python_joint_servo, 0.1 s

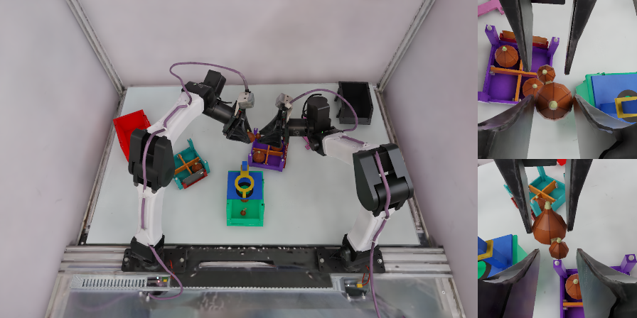R joints 17 104 60 22 -63 -7, 372 -38 176, 14 98 -16, 96 -17 -20, 38. L joints -22 124 111 -60 61 56, 371 7 180, -19 -87 -46, -97 10 21, 39. Camera -174 13 968, 50 3 -87, 1 -100 -3
right.servo_j([0.296, 1.812, 1.053, 0.393, -1.105, -0.121])
right.gripper.move(0.038)
left.servo_j([-0.388, 2.167, 1.943, -1.041, 1.059, 0.971])
left.gripper.move(0.039)

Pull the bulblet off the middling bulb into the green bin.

right.servo_j([0.304, 1.824, 1.052, 0.431, -1.102, -0.104])
left.gripper.move(0.000)
